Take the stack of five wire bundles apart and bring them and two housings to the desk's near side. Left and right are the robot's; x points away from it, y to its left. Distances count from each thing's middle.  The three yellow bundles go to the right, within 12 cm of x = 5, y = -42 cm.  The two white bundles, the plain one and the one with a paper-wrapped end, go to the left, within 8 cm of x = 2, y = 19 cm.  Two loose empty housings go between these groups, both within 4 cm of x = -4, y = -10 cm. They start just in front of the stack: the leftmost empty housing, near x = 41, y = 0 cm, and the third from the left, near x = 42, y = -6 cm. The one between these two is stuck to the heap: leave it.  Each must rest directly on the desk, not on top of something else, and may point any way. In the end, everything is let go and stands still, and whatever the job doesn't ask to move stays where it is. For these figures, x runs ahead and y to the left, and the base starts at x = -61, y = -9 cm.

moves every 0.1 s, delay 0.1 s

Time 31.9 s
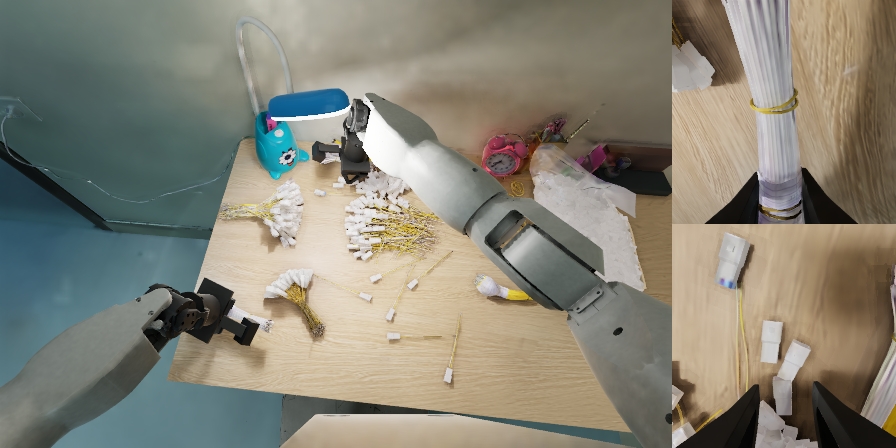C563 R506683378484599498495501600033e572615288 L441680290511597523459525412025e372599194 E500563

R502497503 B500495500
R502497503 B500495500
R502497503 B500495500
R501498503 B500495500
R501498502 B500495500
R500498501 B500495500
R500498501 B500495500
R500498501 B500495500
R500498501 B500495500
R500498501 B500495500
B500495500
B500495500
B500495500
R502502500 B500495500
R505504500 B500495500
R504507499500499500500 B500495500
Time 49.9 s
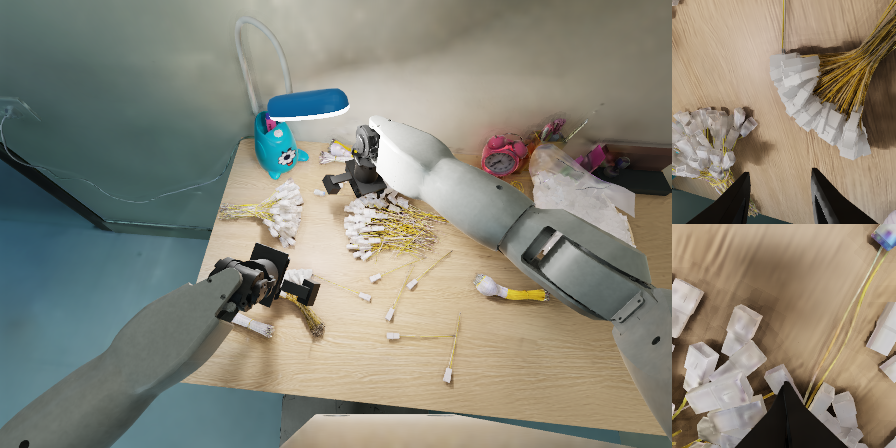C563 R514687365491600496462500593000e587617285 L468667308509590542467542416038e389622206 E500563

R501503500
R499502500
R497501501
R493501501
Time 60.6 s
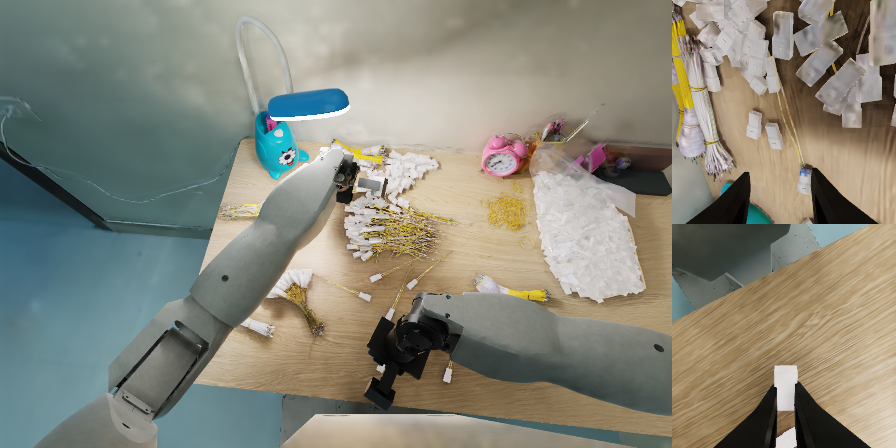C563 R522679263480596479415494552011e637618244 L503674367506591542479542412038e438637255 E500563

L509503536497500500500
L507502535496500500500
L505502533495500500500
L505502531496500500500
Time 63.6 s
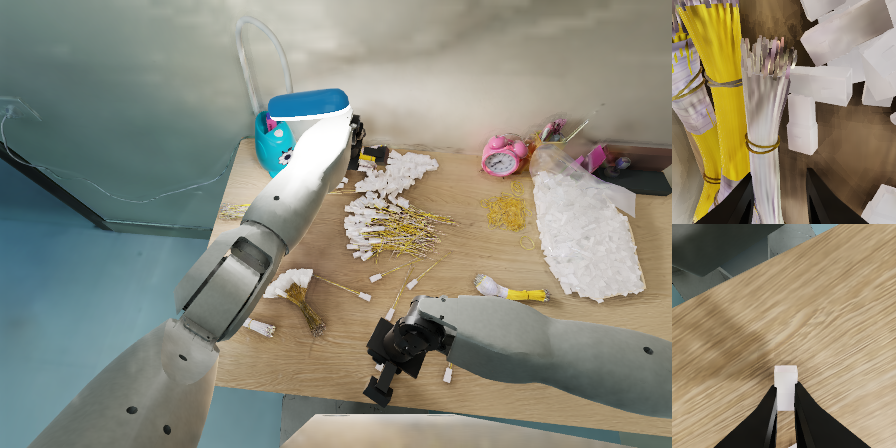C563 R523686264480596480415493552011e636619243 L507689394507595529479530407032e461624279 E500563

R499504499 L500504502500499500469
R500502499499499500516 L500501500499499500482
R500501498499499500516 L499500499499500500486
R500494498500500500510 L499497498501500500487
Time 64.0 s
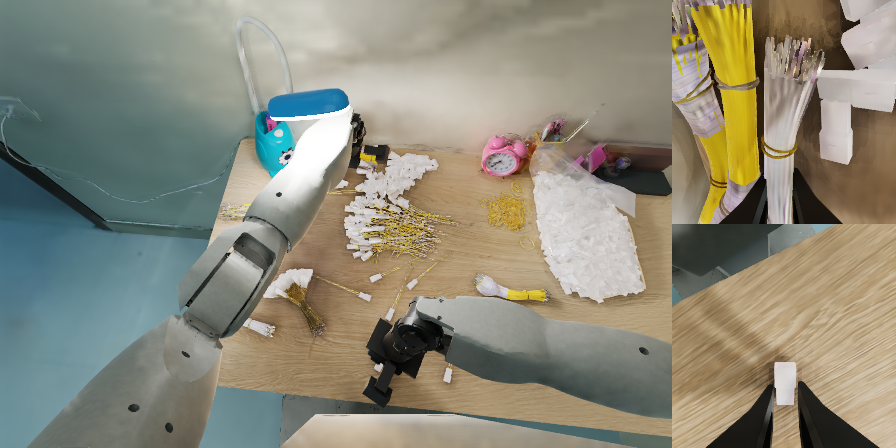C563 R522687264480596480415493552020e636619243 L508689396507595530480531407015e462623280 E500563

R501486498 L498493497502500500487
R501475498 L498488493504500501490
R503469499 L495485492506499501490
R503466502 L493483489507500501490
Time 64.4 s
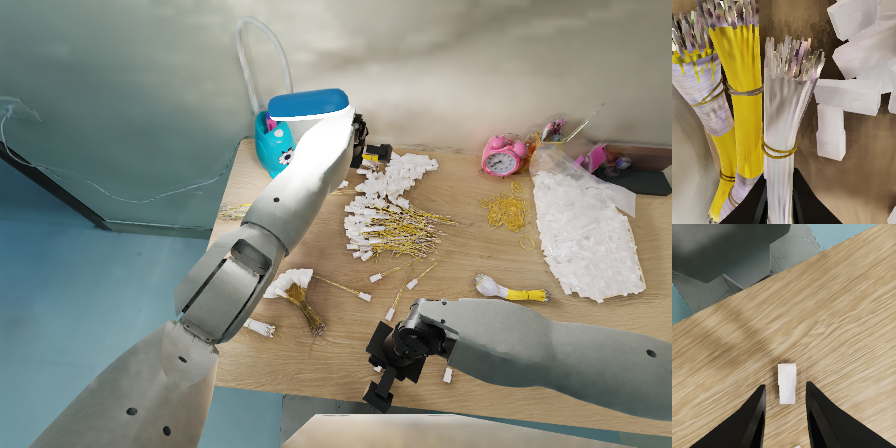C563 R522682262480596480415493552025e637619243 L509685395508594534479535409015e460625277 E500563

R503465503 L493484485507500500490
R503478502 L494491489504500501490
R502491501 L495498494
R502499501 L496502498
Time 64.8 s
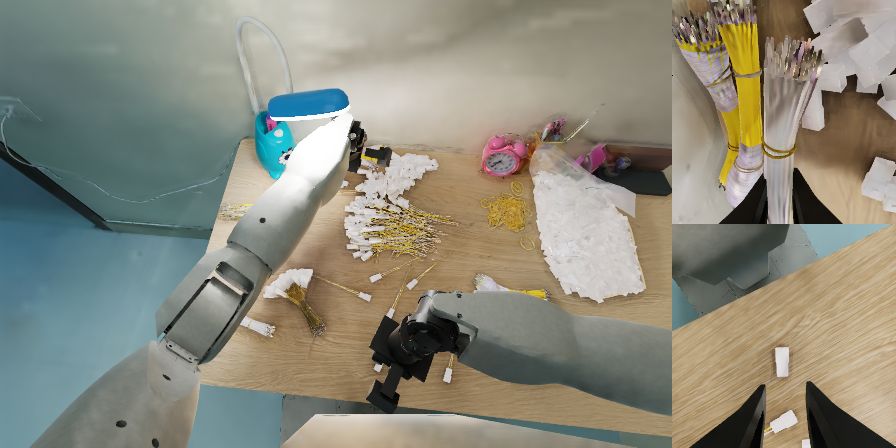C563 R522671263479596481415492551025e638616245 L507681390508591541479541411015e453629272 E500563

L499497501
L499497502
L499497502
L499497501
L500498500
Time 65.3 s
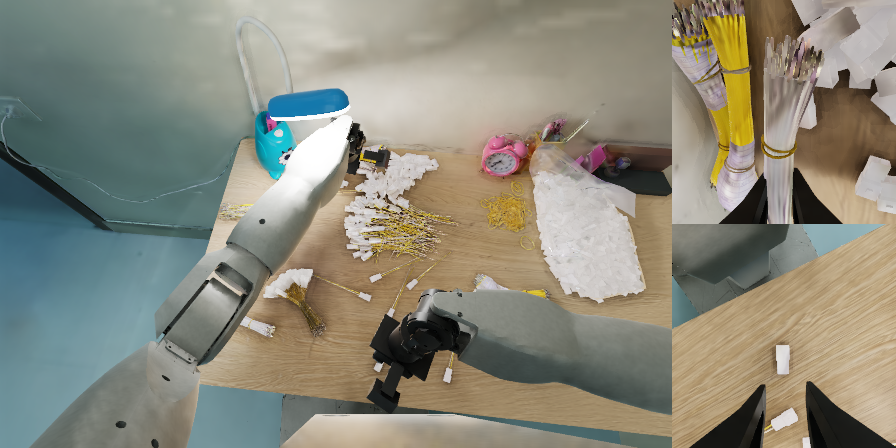C563 R523671263479596480415492552025e638616245 L507682390507591540479541411015e453629271 E500563

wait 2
L498493492501500500490
L496488483503500500490
L495485477504500499490
L490492472
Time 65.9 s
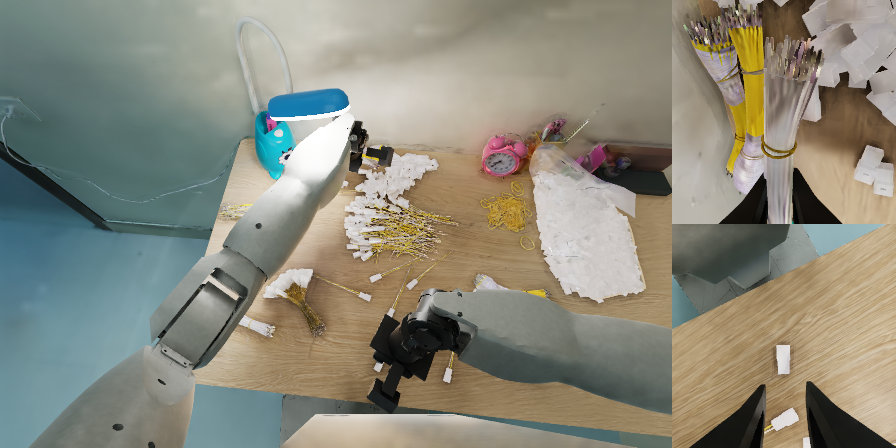C563 R523671263479596480415492552025e638616245 L508675388508589544479545413015e450631269 E500563

L489495468501500501490
L492492468
L495490465
L495492462
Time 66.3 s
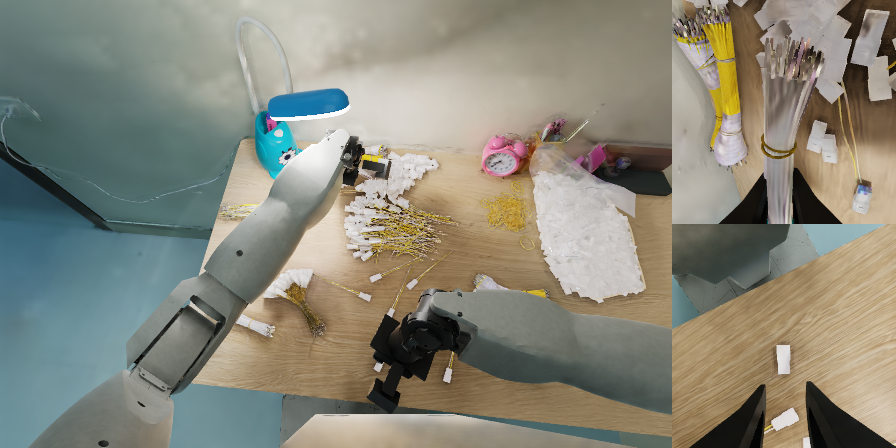C563 R523671263479596480415492552025e639616245 L505672376507589546479546414015e442635261 E500563

R505498513499501499494 L495494458
R511498527498503498494 L494496455498500500490
R519497550499506497490 L495497452497500500490
R524496563500509497494 L496495452497500500490
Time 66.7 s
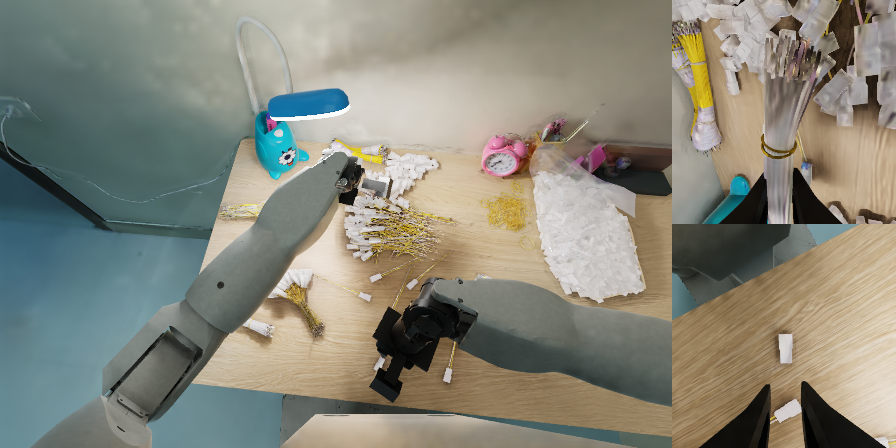C563 R525671268481595477416496554018e639615247 L504668360507589545479545413015e434637252 E500563

R526496567499509496492 L494494451497500501490
R527497567498509495500 L493494450
R525496567498509496500 L484494450496502501490
R523495566499508497500e495486525 L476496448494503501490
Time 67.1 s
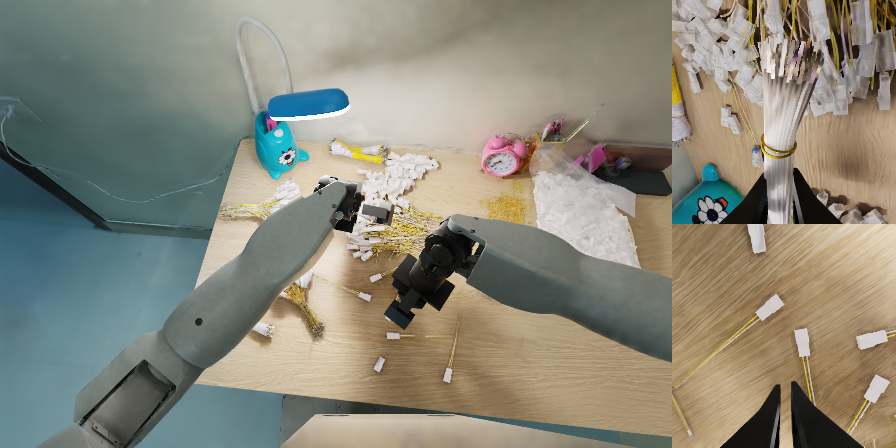C563 R536671294484596477424503564007e639610254 L503665341507591542479542412015e425638242 E500563

R519495563499508497493e492487527 L463497450493504502490
R516494562500508496493 L454496453493504503490
R501496559501507497500 L450498455492504503490
R488497555502507497500 L451499456492505504490
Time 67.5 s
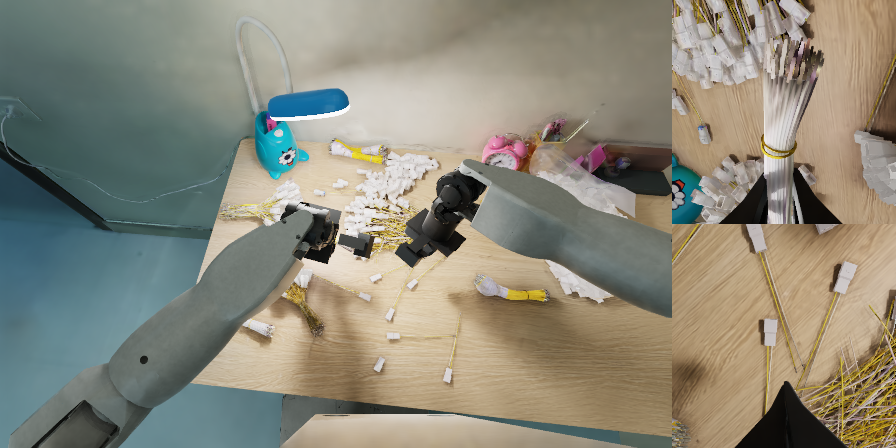C563 R545670318487596477432508573000e636607263 L490663323508594533474534409015e410634231 E500563

R472498552503507498500 L452502457491505503490e445466476
R464497551504506497500e460497540 L452504458491505503490e445461477
R461497549504505497500e458493540 L448505460491505503490e446457475
R462496550505506497500 L445504460492505504490e447453471
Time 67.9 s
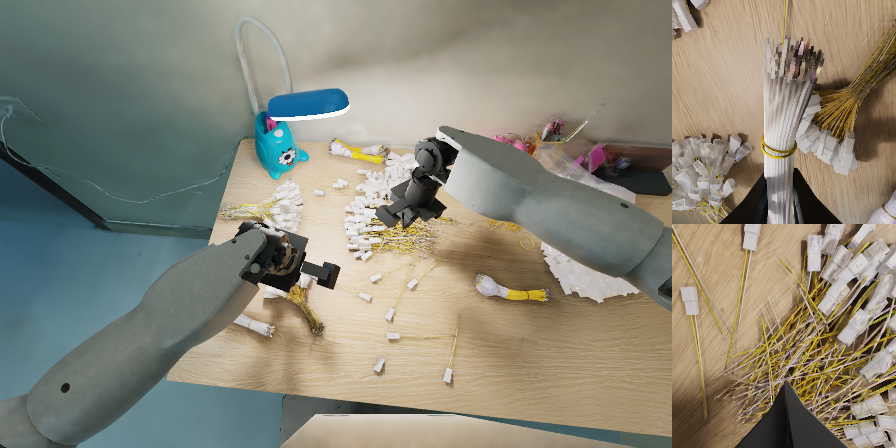C563 R537672337490597480440510579000e623607275 L474663307507597521468522408015e393624222 E500563

R463496550506506498500 L445506457492505504490e450450470
R465499543505505498500 L447507456491506504490e453447470
R463504539505503499500 L451509457492505503490e459448472
R461508537506502499500e457494523 L455510461493504503490e464448475
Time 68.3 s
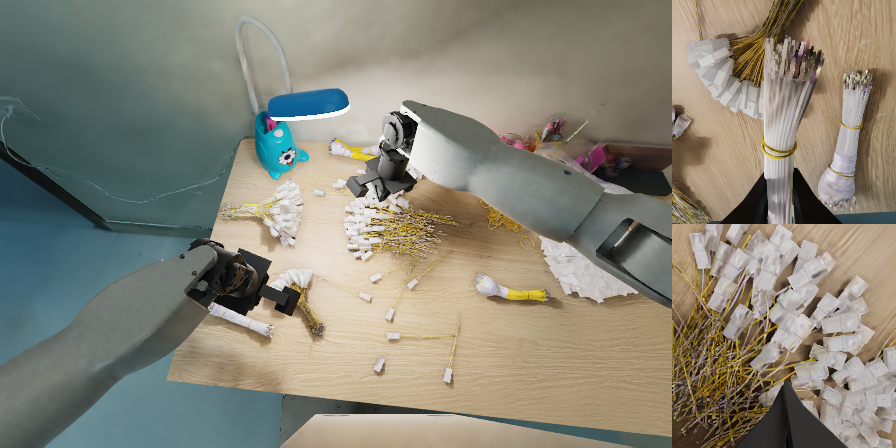C563 R525672355491599487448507585000e607606287 L458664295505599513462514409015e377609213 E500563

R464515527506500500500e462497516 L463516461494503503490e471454478
R470517521506499500500 L470520463495503502490
R482515510504500501500 L478524466497502501490
R494515502 L483527467
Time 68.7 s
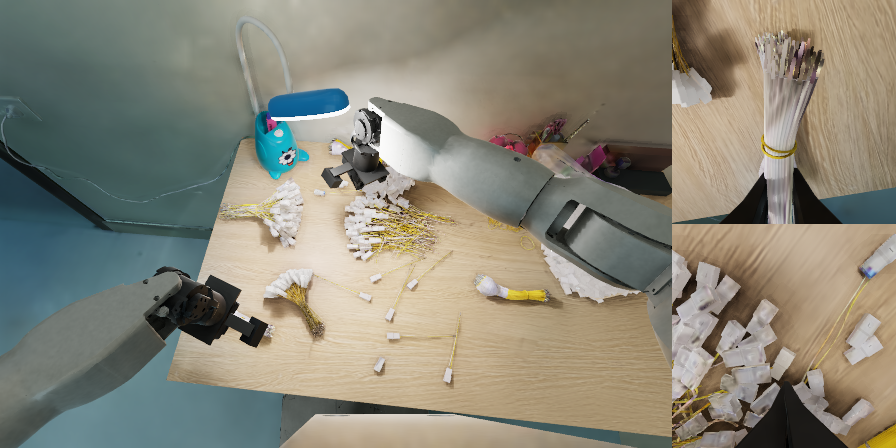C563 R512677366491599495448500586000e593606292 L445670283503600508458508410015e367593205 E500563

R501513497 L486526471
R501513497 L488522476
R499508497 L493511486
R498503498 L496503494
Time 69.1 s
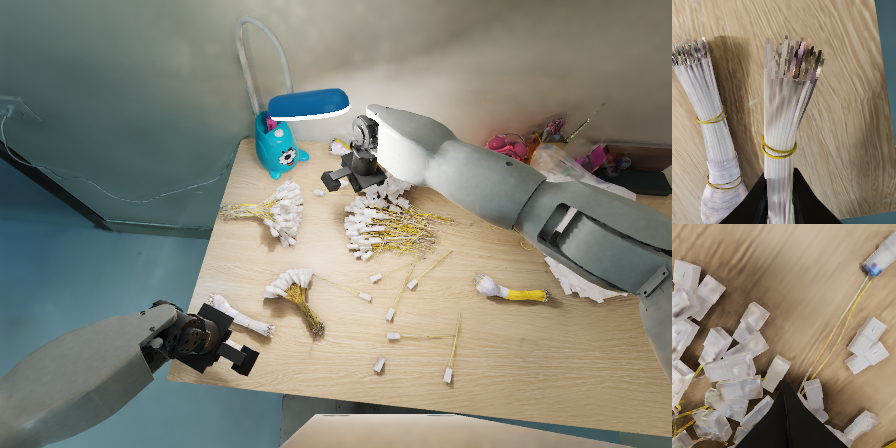C563 R513681366491600495449500586000e592607292 L441679272503600506457506410015e364588200 E500563

R497501499
R497500499
R497500499
R498500499
R498500498
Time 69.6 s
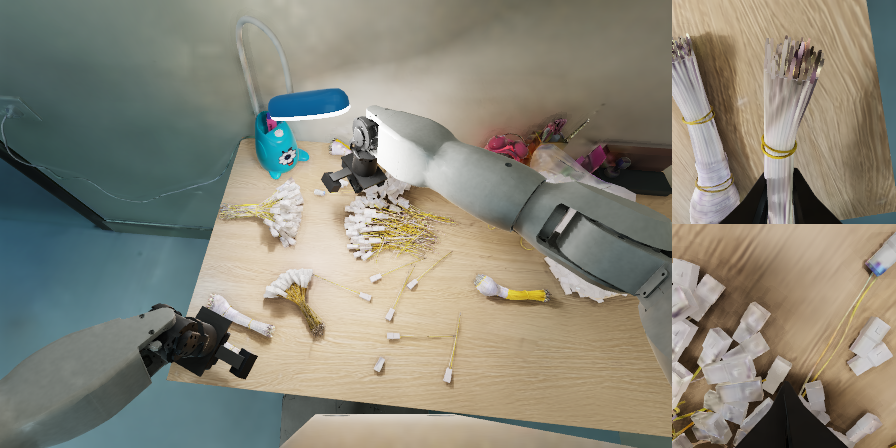C563 R513682366492600495449500586000e592608292 L440680272503600506457506410015e364587200 E500563

R499500499
R499500500
hold
hold
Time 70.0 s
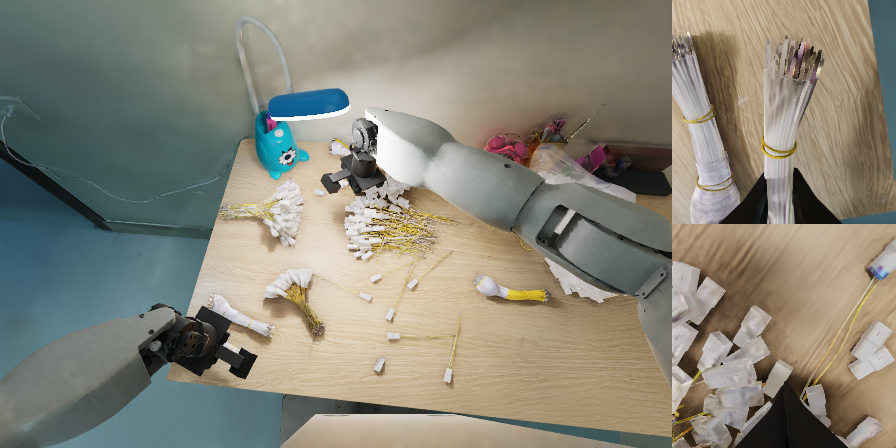C563 R512682365491600495449500586000e591608291 L440680272503600506457506410015e364587200 E500563

hold
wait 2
R503504498 L500506500
R505509496 L500513500
R505512496 L501516500
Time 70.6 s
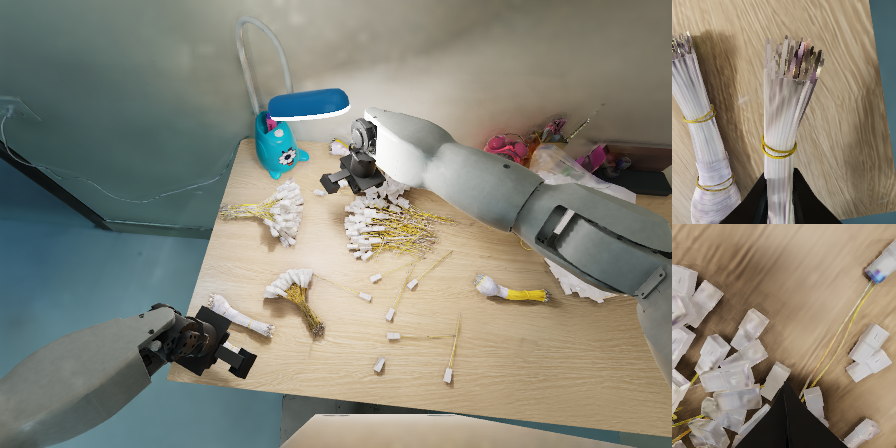C563 R512683365491600496449499586000e591608291 L439681272502600506457506410015e364587200 E500563

R504513497 L503515499
R503510499 L502511501
R501505500 L501508501
R499501502 L501505501
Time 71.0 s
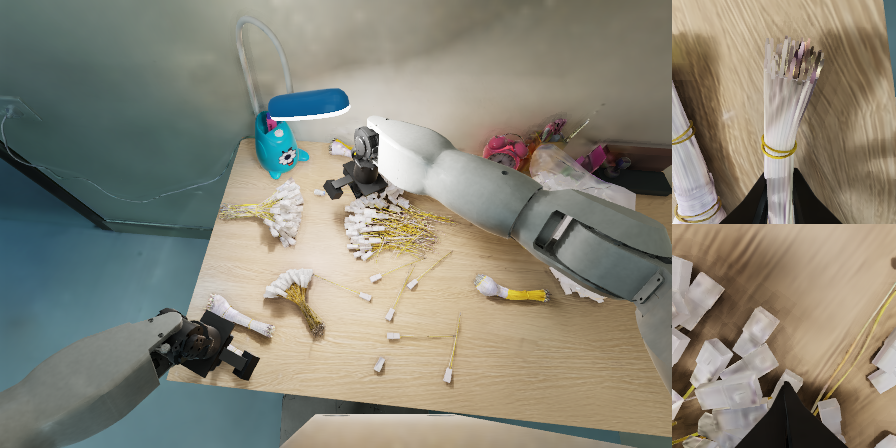C563 R514687365491600496449499586000e591610290 L439687272503600505457506410015e366591198 E500563

R499500504 L501503501
R500500507 L502501501500500500516
R500500509 L502500501500500500516
R501500510 L501493500500500500515
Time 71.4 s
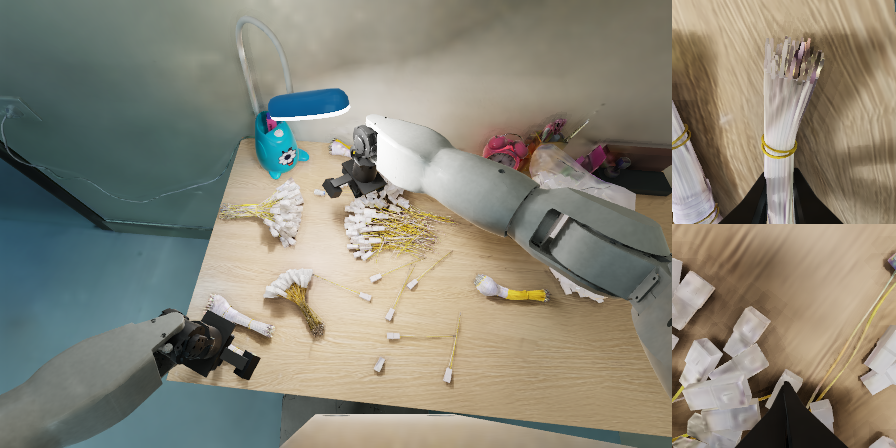C563 R513688366491600495448499586000e590609291 L439688272503600506457506410021e367592198 E500563

R501500509 L500486499
R502500508 L500476497
R502500507 L498469497
R501495504 L498467494
